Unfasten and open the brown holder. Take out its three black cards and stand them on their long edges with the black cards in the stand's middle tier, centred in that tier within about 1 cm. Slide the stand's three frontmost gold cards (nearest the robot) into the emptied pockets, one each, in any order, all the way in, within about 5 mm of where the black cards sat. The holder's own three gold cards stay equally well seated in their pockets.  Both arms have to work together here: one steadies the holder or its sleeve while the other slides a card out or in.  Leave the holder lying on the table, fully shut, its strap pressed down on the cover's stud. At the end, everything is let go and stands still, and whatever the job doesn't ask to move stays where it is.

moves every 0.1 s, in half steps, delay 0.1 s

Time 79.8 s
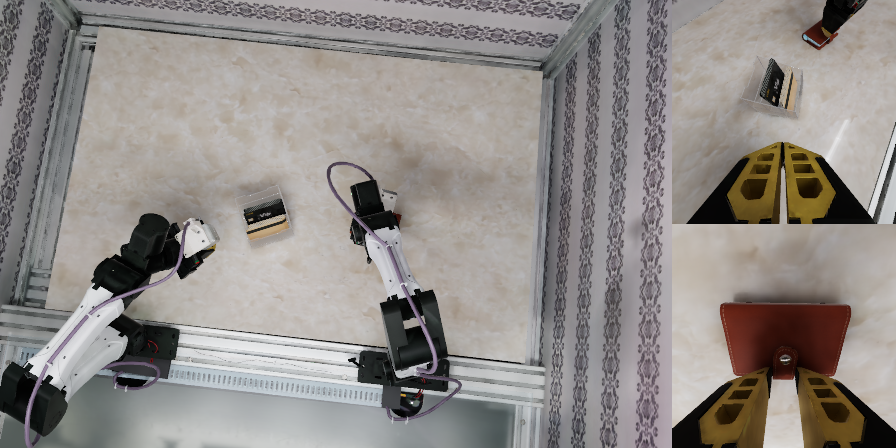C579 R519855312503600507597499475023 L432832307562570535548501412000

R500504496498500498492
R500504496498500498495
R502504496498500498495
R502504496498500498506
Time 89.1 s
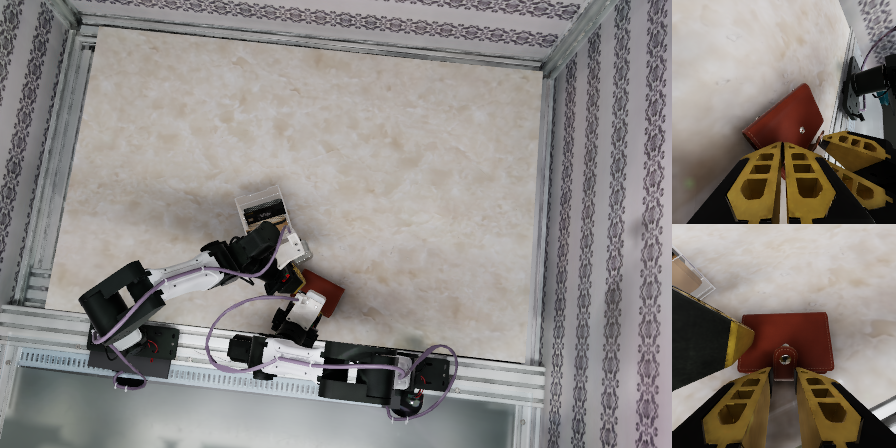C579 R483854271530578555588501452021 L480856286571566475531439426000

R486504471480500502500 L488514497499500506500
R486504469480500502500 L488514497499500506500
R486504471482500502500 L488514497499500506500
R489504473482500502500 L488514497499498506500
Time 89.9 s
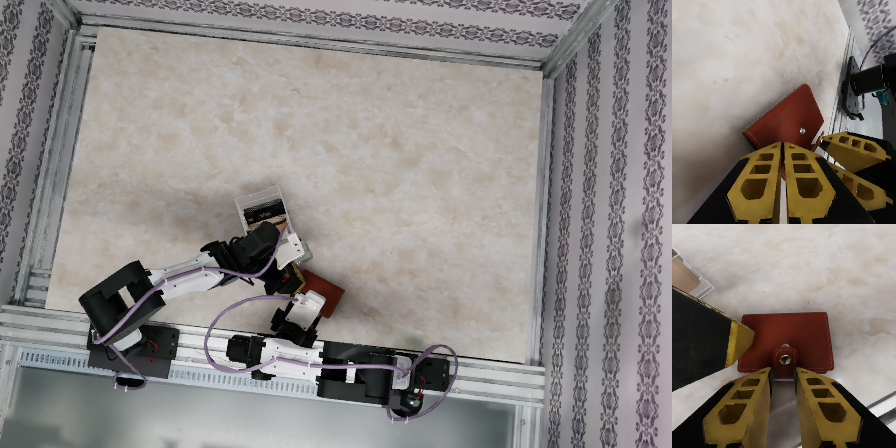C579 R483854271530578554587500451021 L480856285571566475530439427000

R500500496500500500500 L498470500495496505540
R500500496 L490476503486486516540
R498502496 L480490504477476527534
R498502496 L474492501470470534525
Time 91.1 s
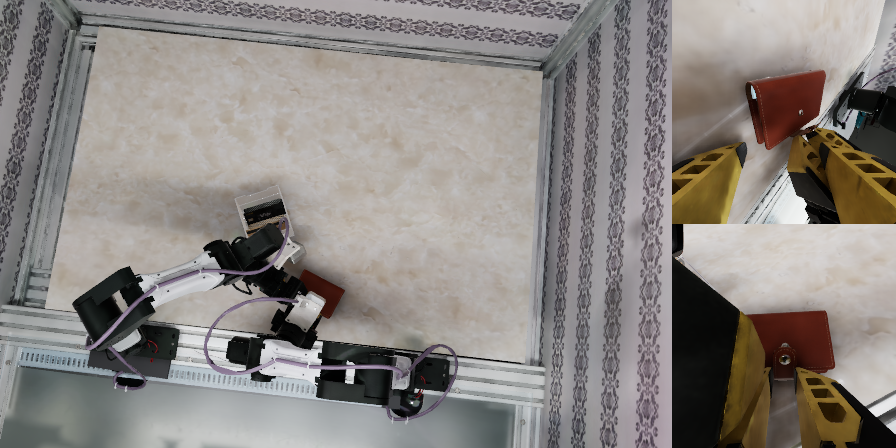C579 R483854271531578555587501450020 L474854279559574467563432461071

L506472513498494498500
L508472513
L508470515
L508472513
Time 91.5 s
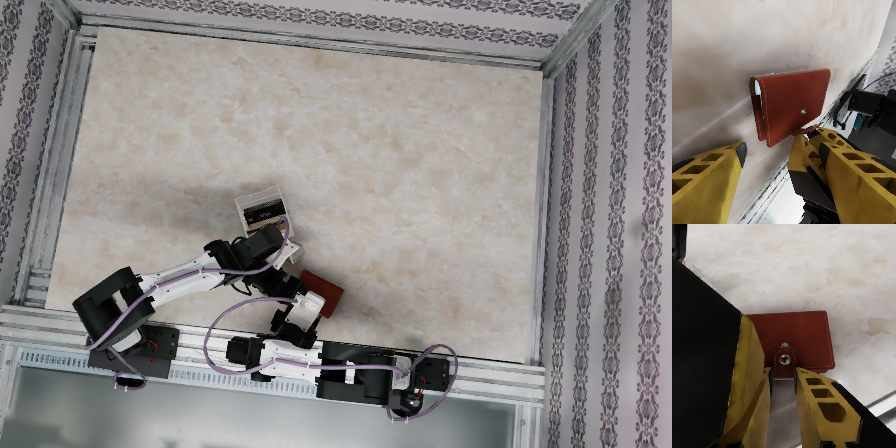C579 R482854270531578555587501451020 L474854279558574466565433464071

L507476509
L503482506
L503486506
L503488506
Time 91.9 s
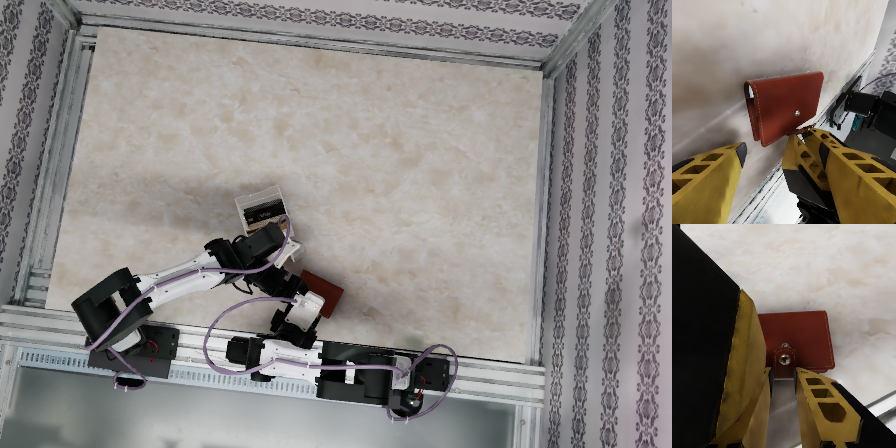C579 R482854270530578555587500451020 L475852279558574466565433464071

L502492504
L502496502
hold
hold
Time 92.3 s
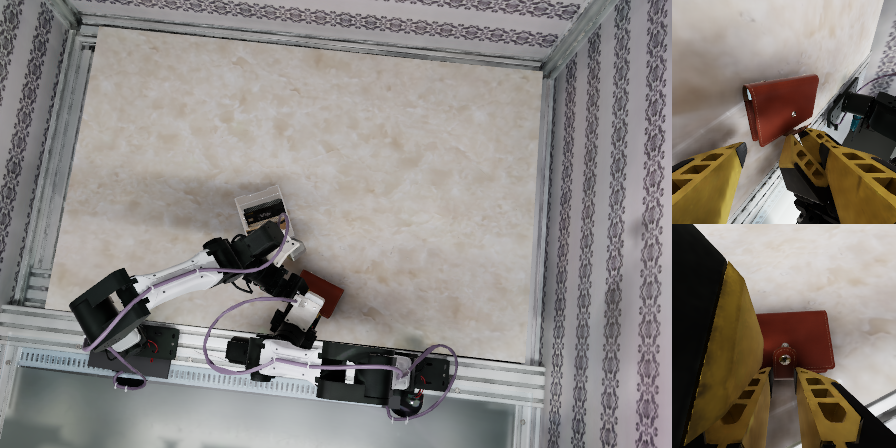C579 R482854270530578555587500451020 L475851280559574467564432464071

hold
L498510500498500500467
L496518502498500498467
L496526502498500498483
L498534500
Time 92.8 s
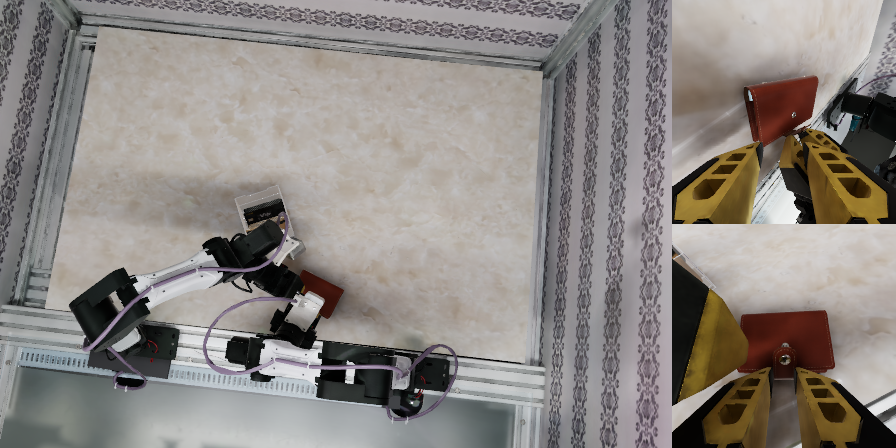C579 R482854270530578555587500451020 L475851281560573467564432465039

L503538492
L506544485
L502546484497502504500
L502546482495502507500
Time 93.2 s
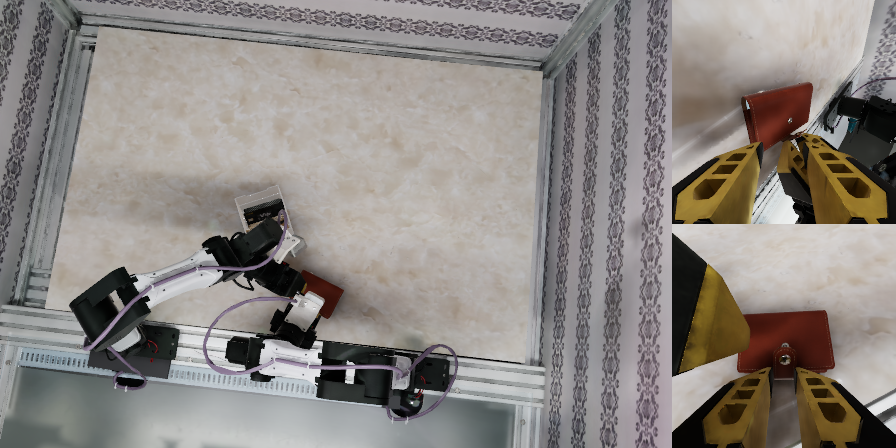C579 R482854270530578555587500451020 L476850282562572469562430464039

L504542479495502507500
L507540477497502506500
L507532477497502506500
L506524481499502506500
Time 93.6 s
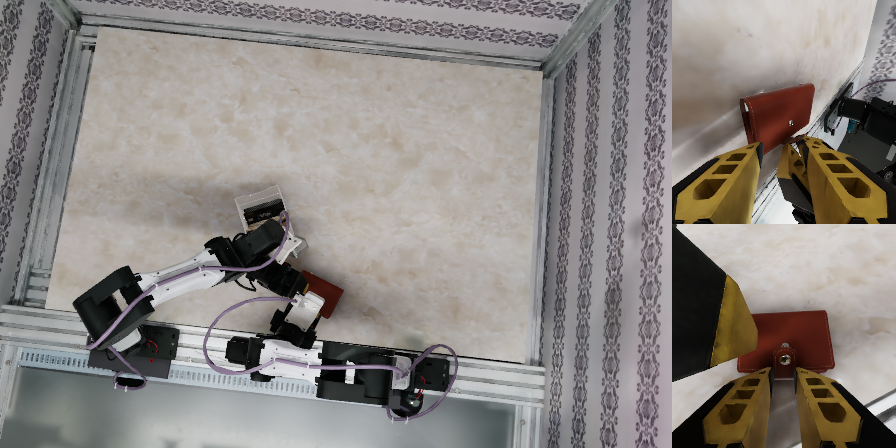C579 R482854270530578555587500451020 L477851281562572468563430466039

L504524485499502506500
L503526490
L503526490
L503526490
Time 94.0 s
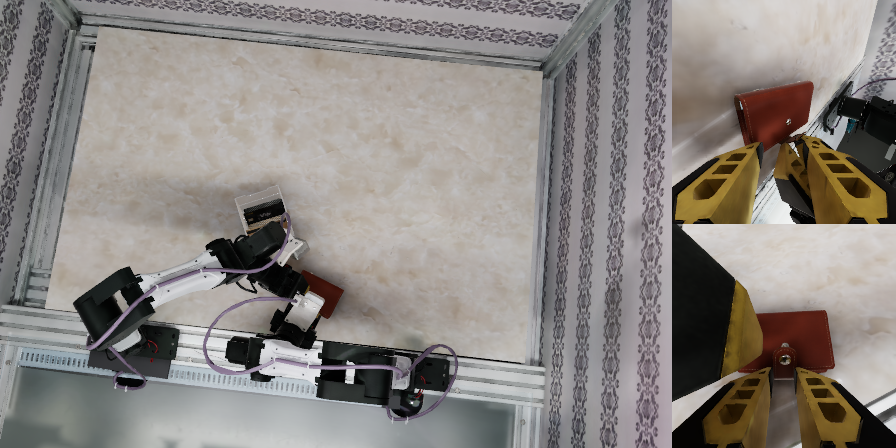C579 R482854270530578555587500451020 L478851280562572467563430466039

L503526490
L503526490
L501524492
L502518500
L502508504
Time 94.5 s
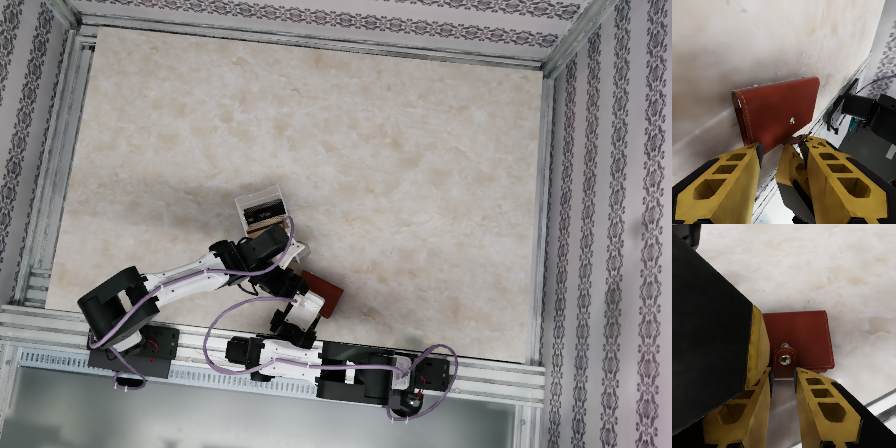C579 R482854270530578555587500451020 L478853279560572466564431466039

L502506504
L500506504
L500506504
L500506502
L500506502
L497498504
L491490507
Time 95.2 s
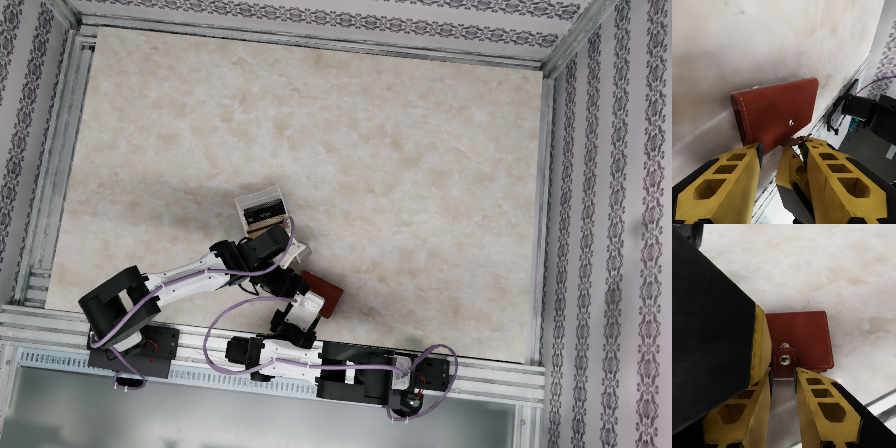C579 R482854270530578554587500451020 L478854279560572466564431466039

L485484510
L481478512
L475480513
L470484516
L470492516
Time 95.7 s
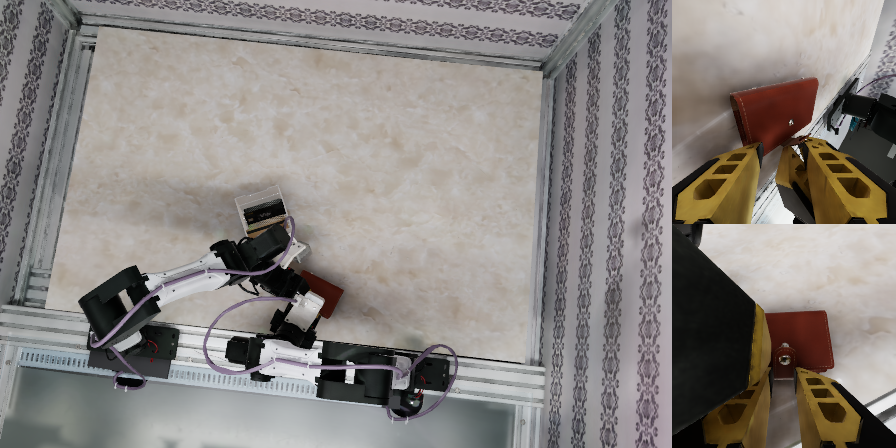C579 R482854270530578554587500451020 L478853279560572466563431465039

L471498512
L472502505
L472506503
L472512503
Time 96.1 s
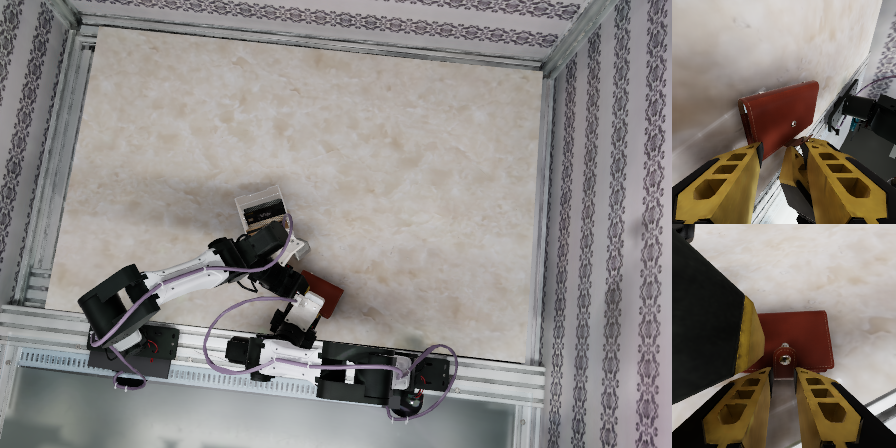C579 R482854270530578554587500451020 L478853280561572467563431464039

L472518503
L472516503
L472516503
L472516503497498504500
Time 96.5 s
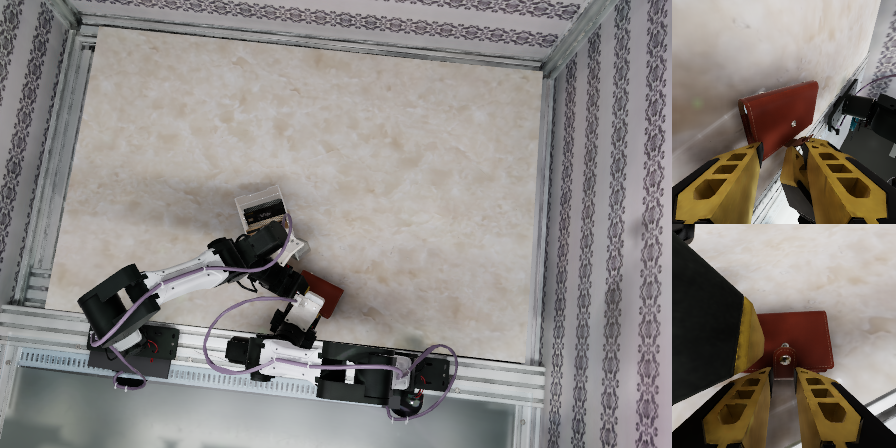C579 R482854270530578554587500451020 L478853281561572467562430464039

L472516503497498504500
L472516503497498506500
L472516503497498506500
L474514501497498506500
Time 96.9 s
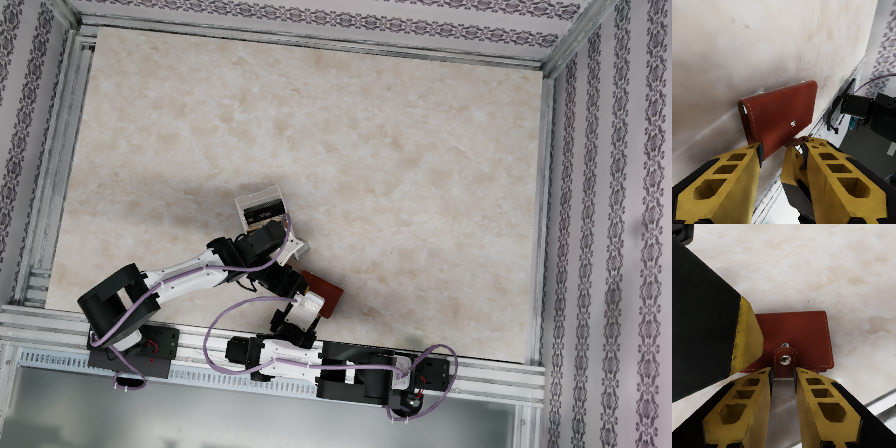C579 R482854270530578554587500451020 L477853281562571466561429464038

L476514499497498508500
L480514498497496510500
L480514498497496510500
L479514496497496510500
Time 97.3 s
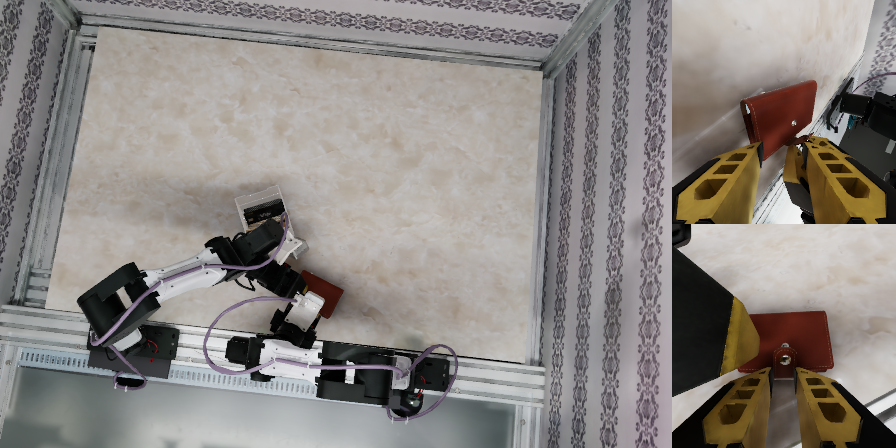C579 R482854270530578554587500451020 L477854281563570466559428464038

L479496496499496510500
L479480496499496510500
L472482499499496510500
L468486500499496510500
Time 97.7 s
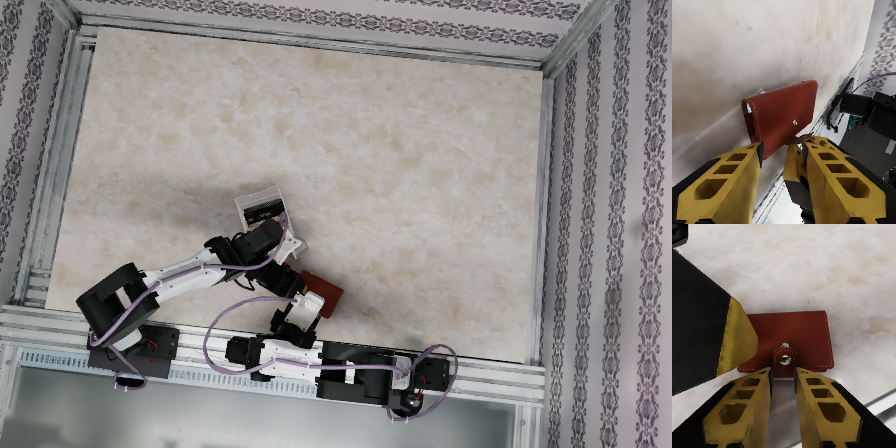C579 R482854270530578554587500451020 L476854281562571466561429464038

L479490496
L499484490
L511478489499506490500
L515480488499506490500
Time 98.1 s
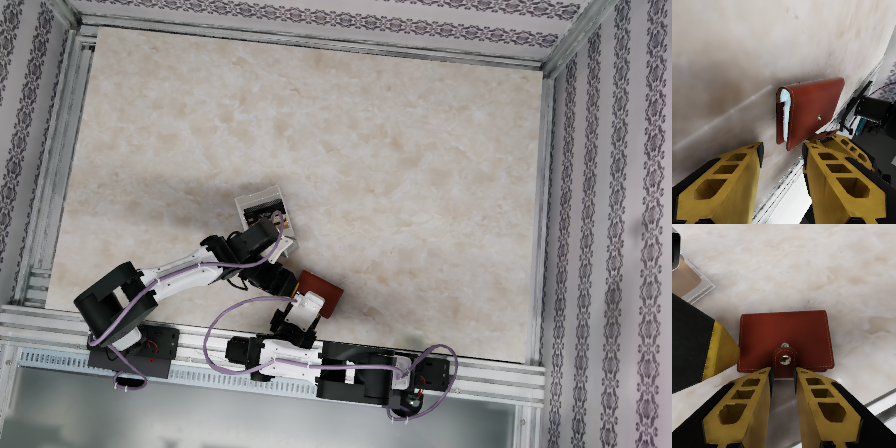C579 R482854270530578554587500451020 L470857282557576468568435467038

L519482490501506488500
L521486489501504488500
L521484489501504488500
L523480491501504488500
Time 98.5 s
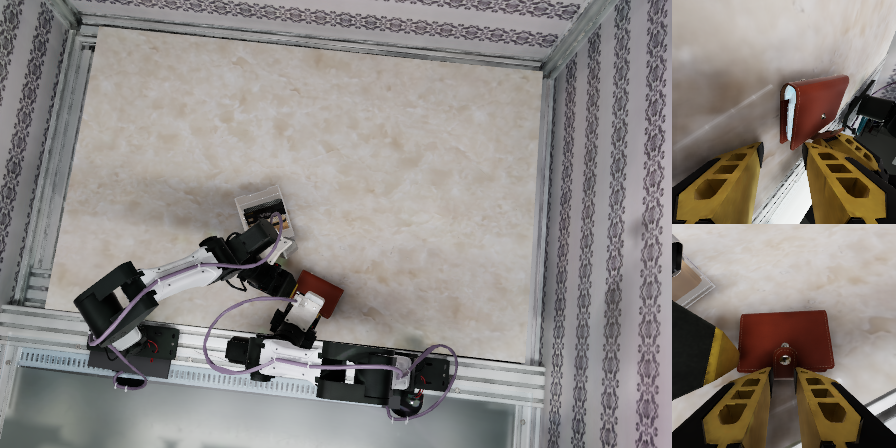C579 R482854270530578554587500451020 L470858282557576468568435466038

L523478493499504488500
L521478491499504488500
L521478491499504490500
L519480492497504490500
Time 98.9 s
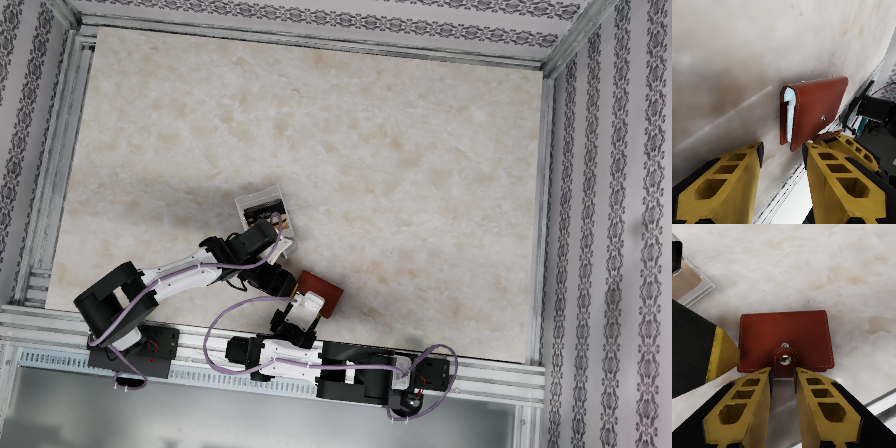C579 R482854270530578554587500451020 L470858282558576469567434466038

L517480492497504492500
L515482492497504492500
L513484494499504494500
L510486499
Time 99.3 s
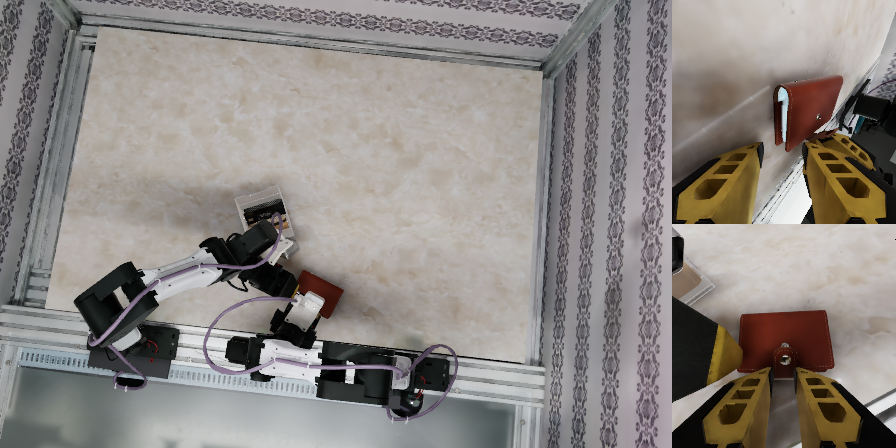C579 R482854270530578554587500451020 L471857281559574467566433466038

L508488503
L506490503
L504494503
L502496502
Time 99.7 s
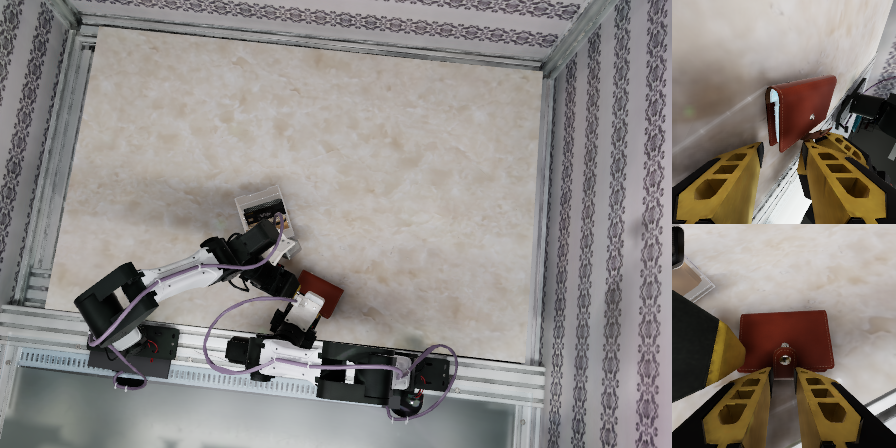C579 R482854270530578554587500451020 L472856281560573467565432466038

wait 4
L506494501
L512490501
L514492498
L511498495
L507504493497496504500
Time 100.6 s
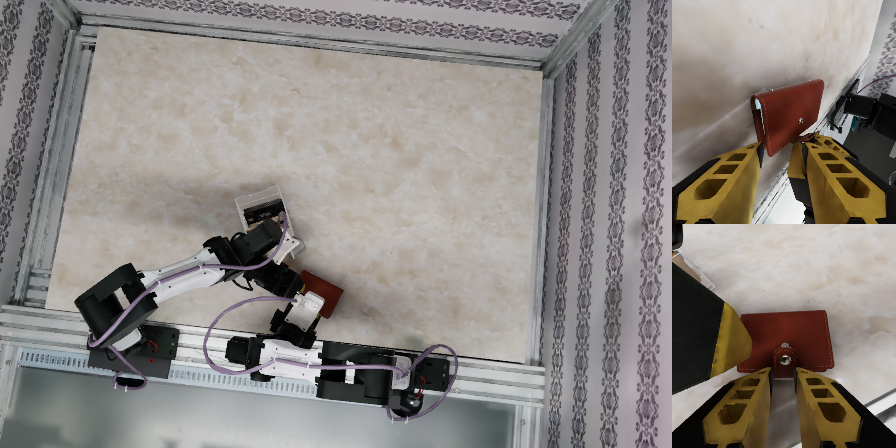C579 R482854270530578554587500451020 L475854281561572467562431464038

L505508495497496506500
L505508495498496504500
L503508496
L503508496
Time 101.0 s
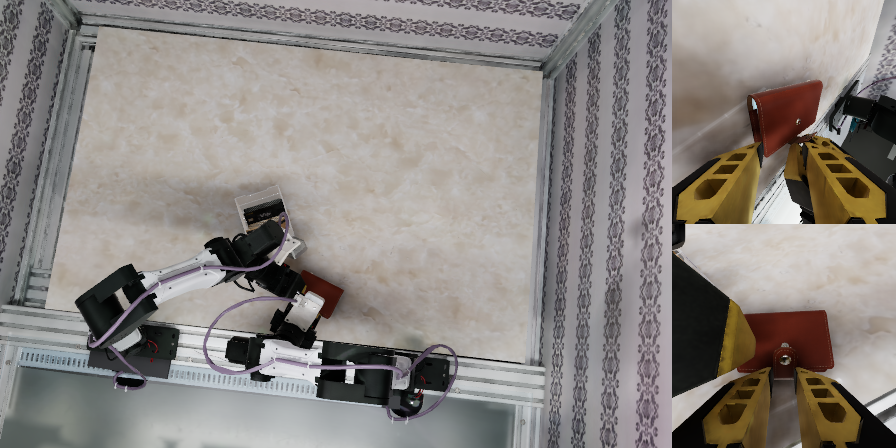C579 R482854270530578554587500451020 L476854281561572467564431465038

L503508496
L503508496
L503508496
L503506496
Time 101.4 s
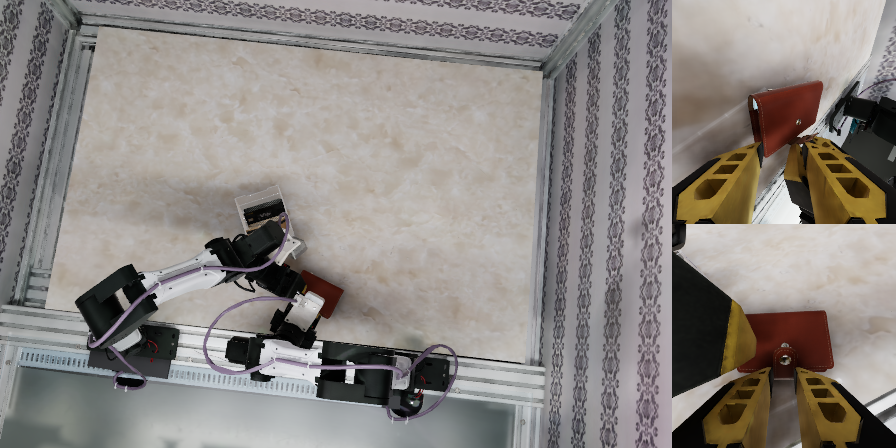C579 R482854270530578554587500451020 L476854281561573468564431466038

L503506496
L503506496
L502508496
L497510494
L495512495
L493514495
L493514495
L493514493
L493514495
L493514495
L493514495
L493514493
L493514495
L493514495
L487510495
L482504498
L478500501
L474498503
L474504501
L476510499
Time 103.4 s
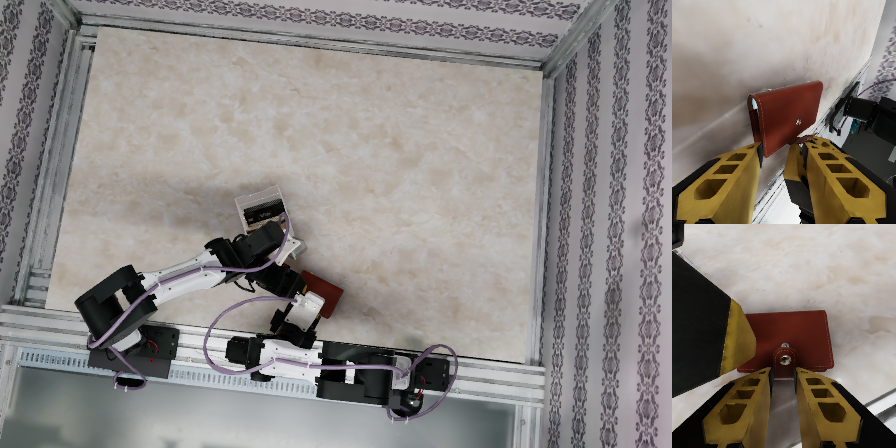C579 R482854270530578554587500451020 L476854281561573468564432465038

L477514495
L477518495
L477518497
L477516497
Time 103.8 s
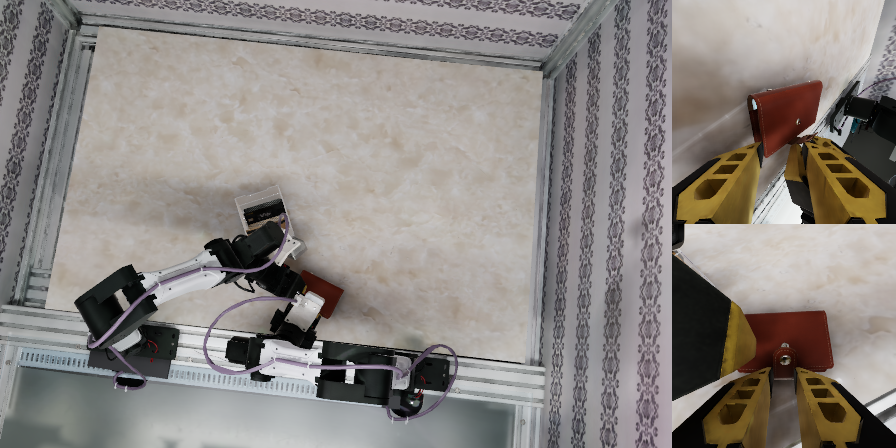C579 R482854270530578554587500451020 L476854281561573468564431465038

L478516499
L476516499
L476516499
L476516499
L476516499
L478516499
L474500503
L470484504497502504500
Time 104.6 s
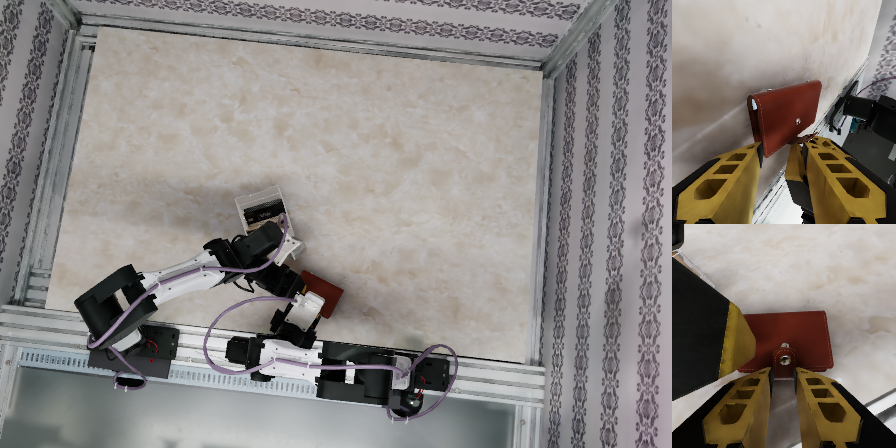C579 R482854270530578554587500451020 L476854281562572468563431465038

L468484504497502506500
L466484506497500506500
L477490507
L483496506
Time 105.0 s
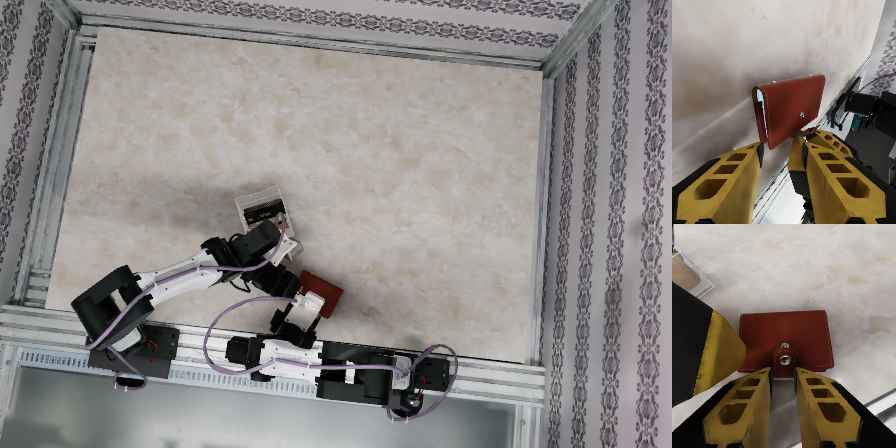C579 R482854270530578554587500451020 L473853281560573467563431465038

L488502503
L490508501
L490508501
L492514501
L494520499
L494522499
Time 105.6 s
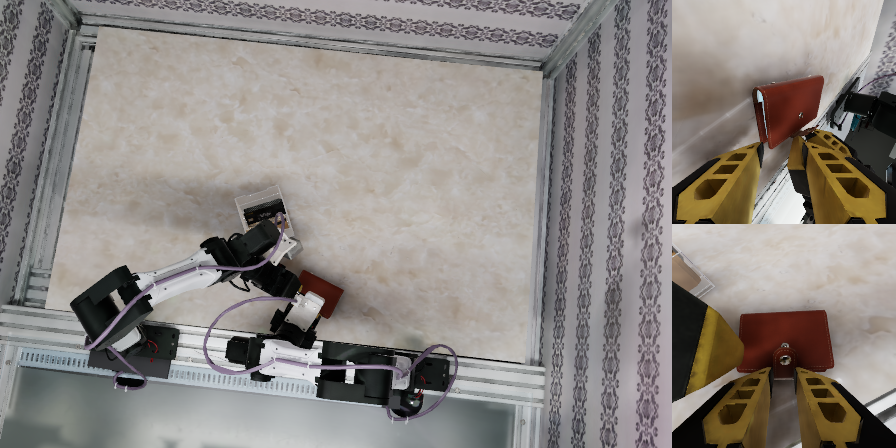C579 R482854270530578554587500451020 L474853281561572467563431464038

L490522501
L490520499497498504500
L488522497495498507500
L486522498495498507500
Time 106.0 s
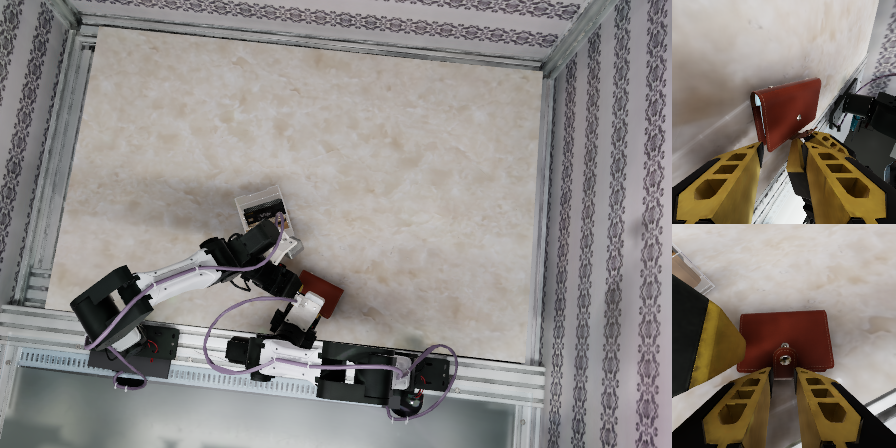C579 R482854270530578554587500451020 L474853281562572468562430463038

L486522498495498507500
L488520497495498507500
L492512501
L496504500
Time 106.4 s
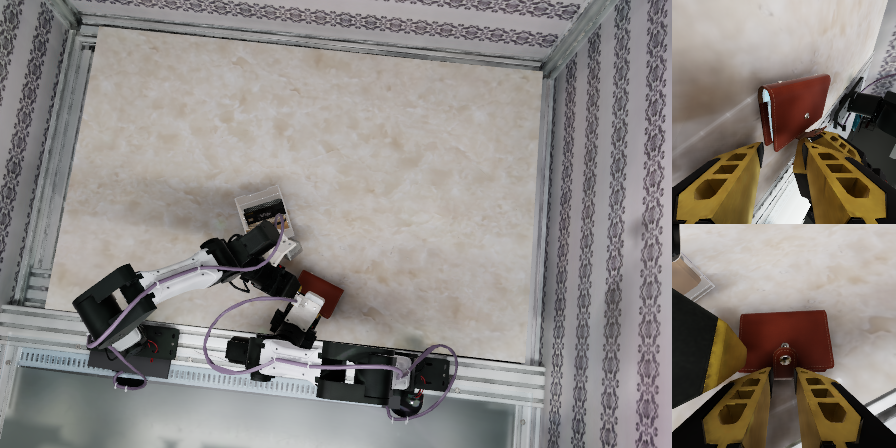C579 R482854270530578554587500451020 L473855281560573467563431464038

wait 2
L504500498
L509500493
L515500492
L519498494
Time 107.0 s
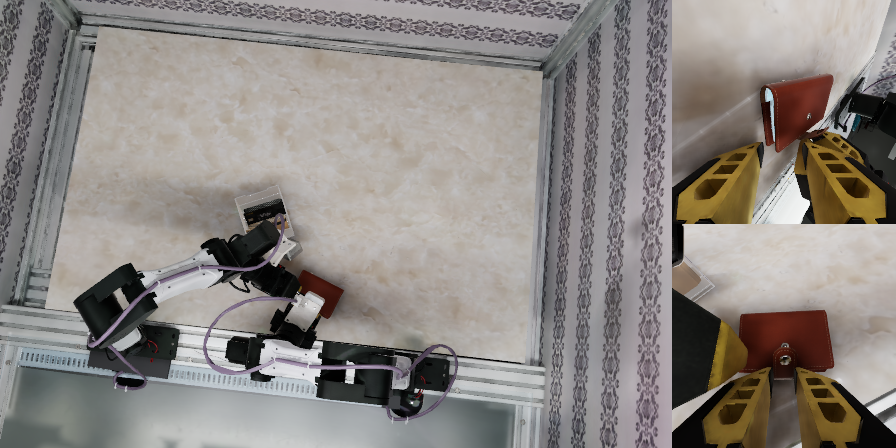C579 R482854270530578554587500451020 L473856280560573466564432466038

L521496493
L526494495
L528492495
L526492495
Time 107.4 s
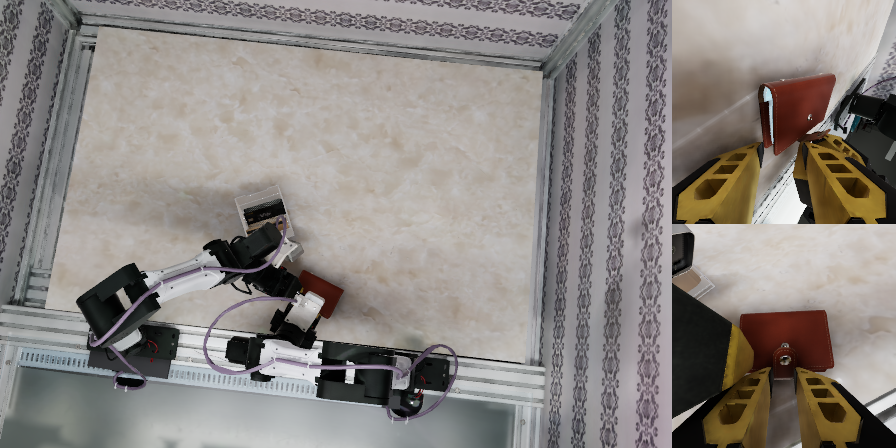C579 R482854270530578554587500451020 L474857279560573466565432467038

L522492495
L518492496
L516492496
L516492496
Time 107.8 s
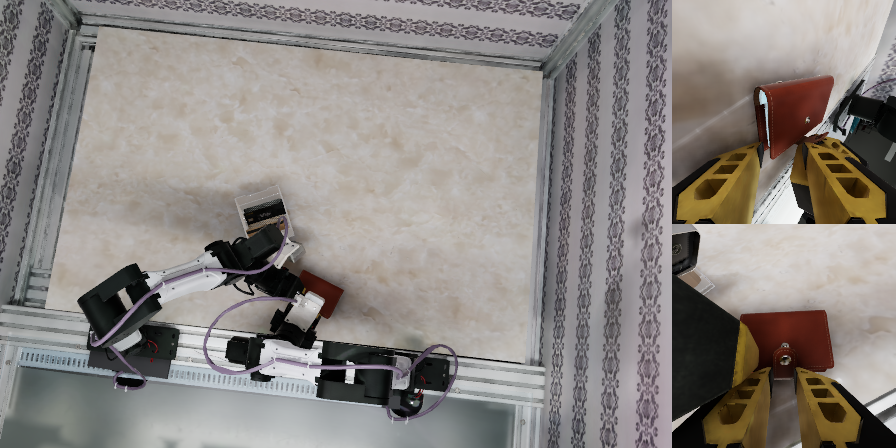C579 R482854270530578554587500451020 L475857279560573467565431468038

L514494496
L508496499
L506496499
L506498501
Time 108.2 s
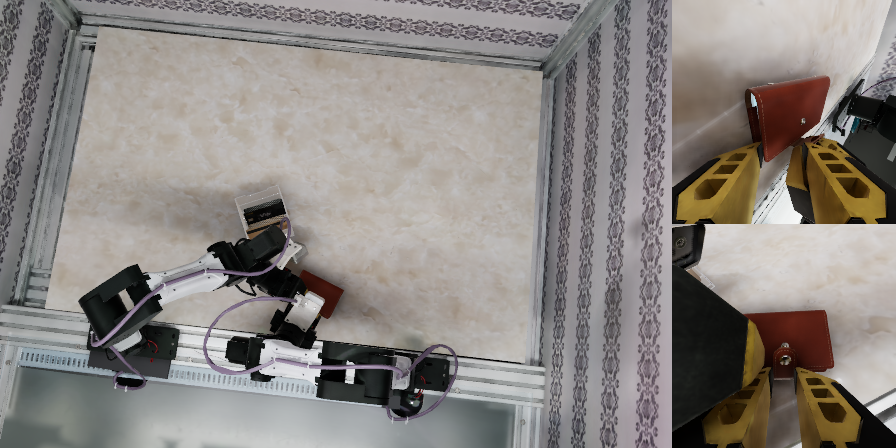C579 R482854270530578554587500451020 L476856279560573467565432466038

L504498502
L504496502
L504496502
L506490499
L506484499
L506480499
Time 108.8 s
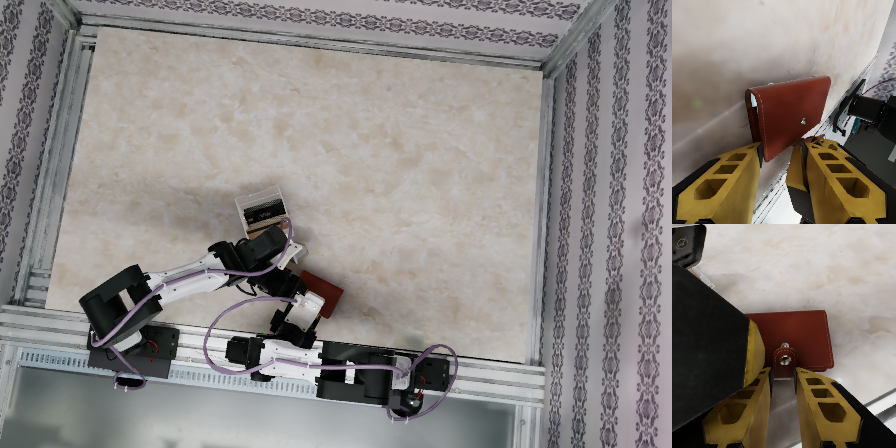C579 R482854270530578554587500451020 L476856279559574467566432466038

L506474499
L506474499
L506474499
L506476499501500494500
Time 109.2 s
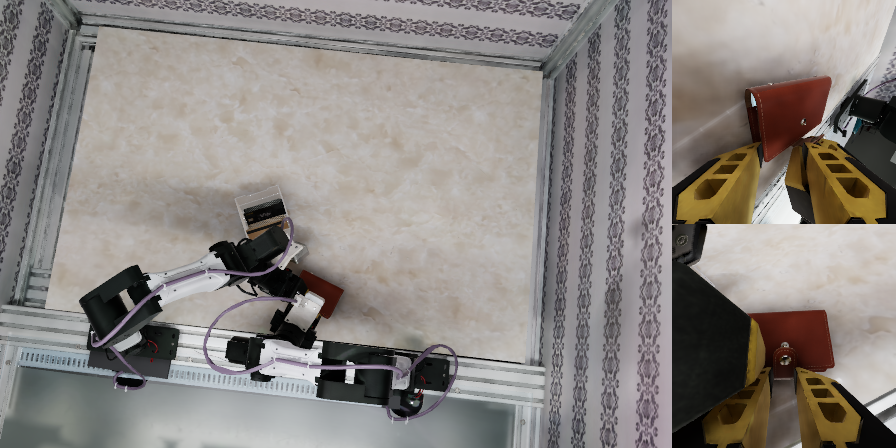C579 R482854270530578554587500451020 L476856279558575467567434466038

L506476499501500494500
L506476499501500494500
L506476499499500492500
L506476499499500492500
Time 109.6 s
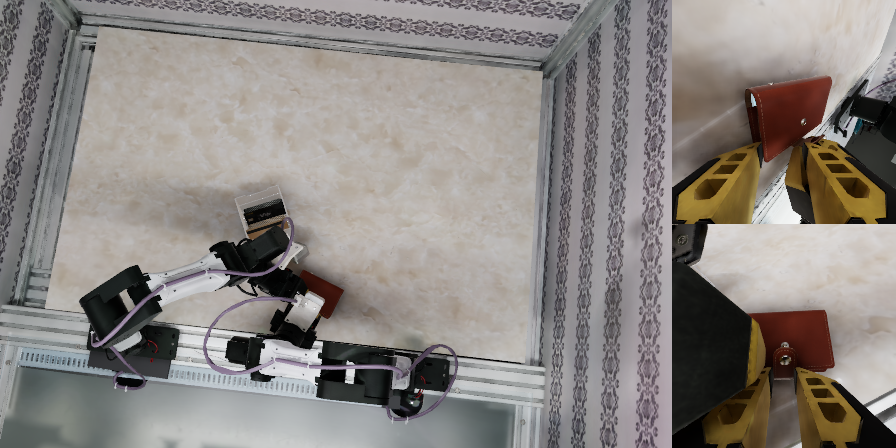C579 R482854270530578554587500451020 L476856279558575467567434466038

L506476499499500492500
L506478499499502492500
L506480499499502494500
L506486499499502494500
L506486499499502494500
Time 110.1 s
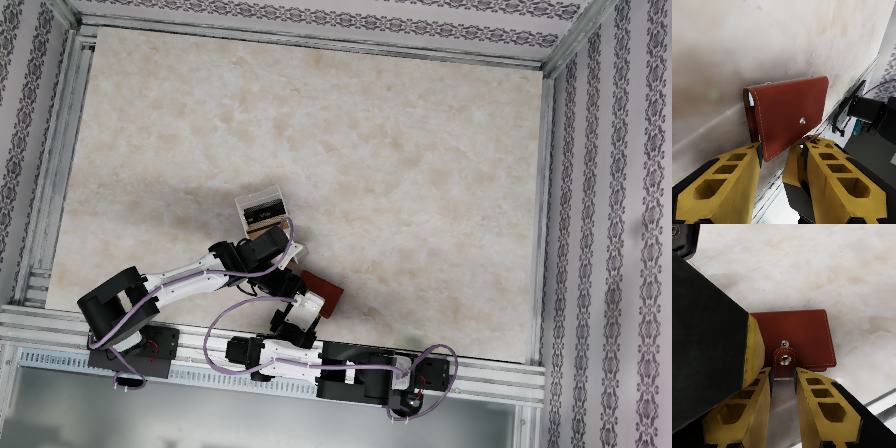C579 R482854270530578554587500451020 L476855279558575468567434466038

L506486499499502494500
R502500500500500500525 L504486500499502494500
R502500500500500500525 L504488500
R498496504504500500514 L504492500
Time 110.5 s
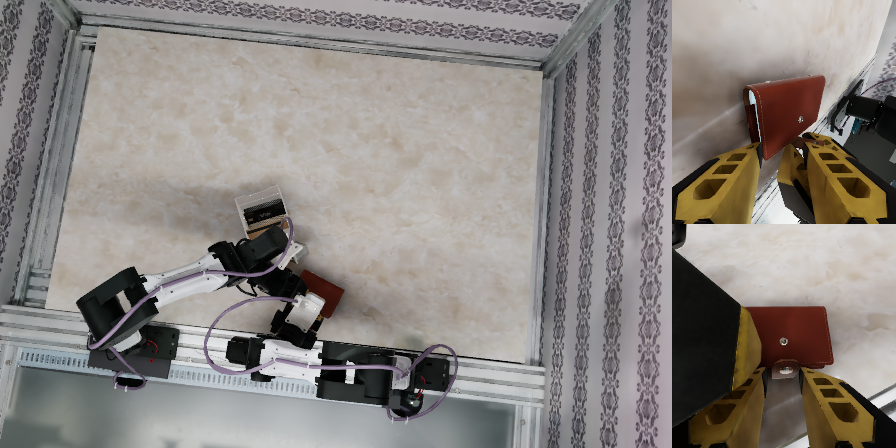C579 R482855269530580552587499450037 L477853278560573467565432466039

R499488512508498499500 L497512506
R501486512508498497500 L489532507503496512500
R503488512508498497500 L487532508503496512500
R498476504496498500500 L487532508503496512500
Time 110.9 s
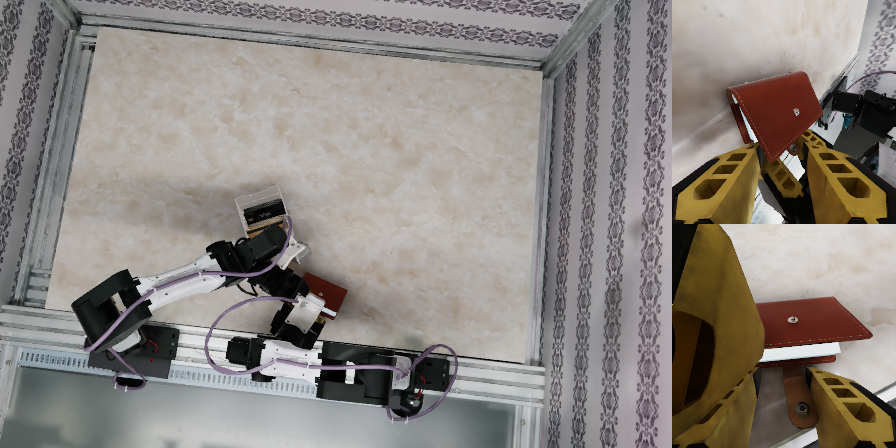C579 R482856268530581551587499450044 L479849278563569465560428465039

R495466495485498506500 L489532507503496512500
R494450483475498511500 L489526505501496510500
R495442474467500514500 L493520505501498510500
R501452476469500510500 L494510501501498506500
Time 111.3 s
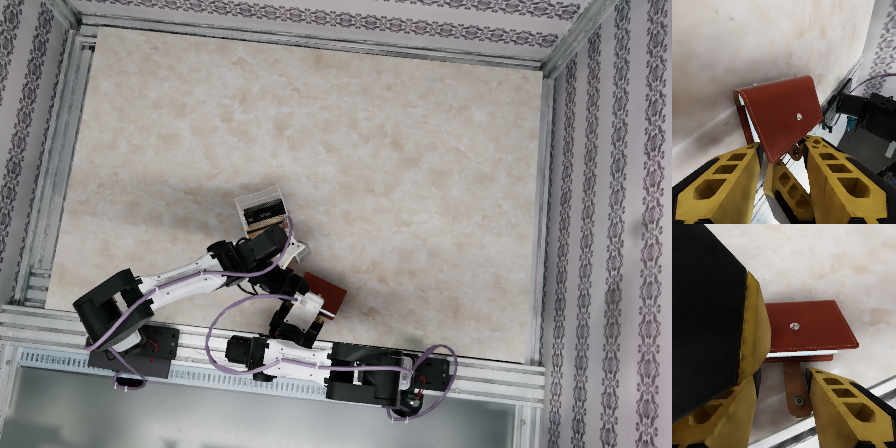C579 R481852268525585547588501452044 L478851279562571467562430465039

R507464473470500506500 L496504500
R511472473472500503500
R509470475474502503500 L498500498
R505468477478502505500 L500498498
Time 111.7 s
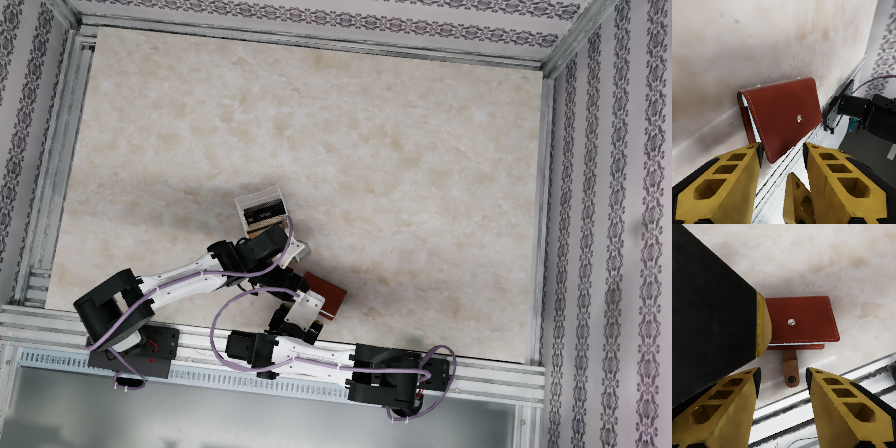C579 R480847265520591537588500453044 L478851279561572468563431465039

R506470479481502506500
R506474481481502506500 L500496500
R506478485484502504500 L504490500
R505482489488502501500 L506486499
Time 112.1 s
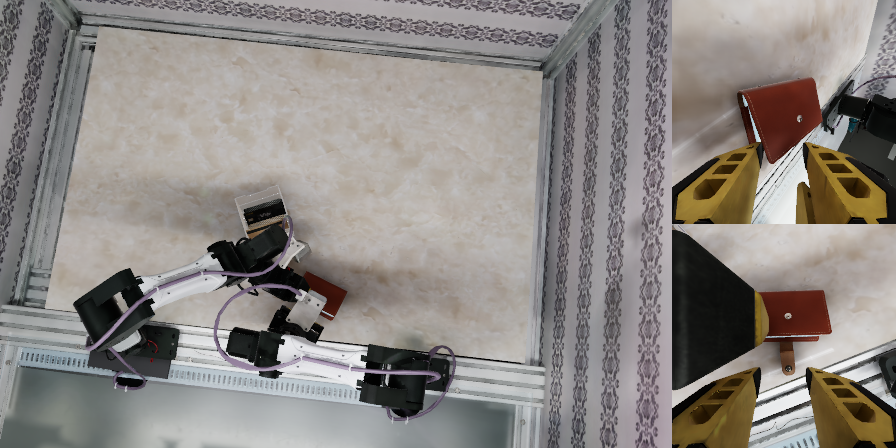C579 R480844264517593531588499453044 L478851279561572468563431465039

R503486490492502501500 L504488498
R503486492492502501500 L502494496497500504500
R501486492494502501500 L497498494495500507500
R501486494494502501500 L497498494495500505500
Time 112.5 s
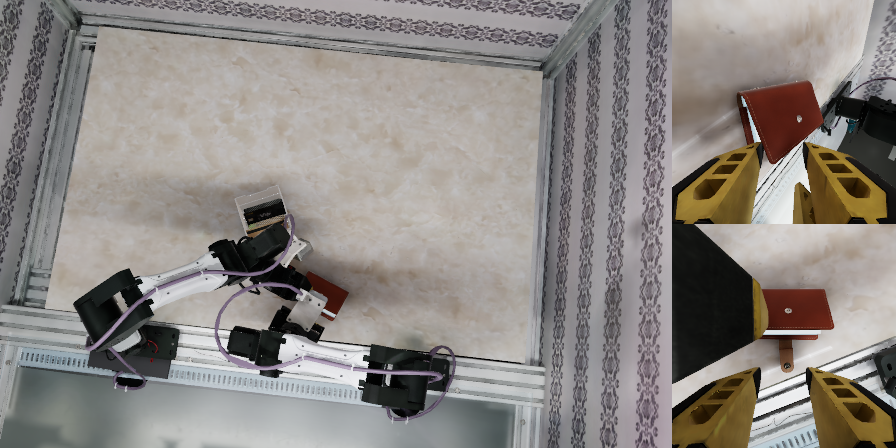C579 R481844263518594529588498453044 L479849280562572468563431464039

R502488496 L497500494497500504500
R503494496 L495502495497500504500
R504496498 L497500494497500504500
L498500496
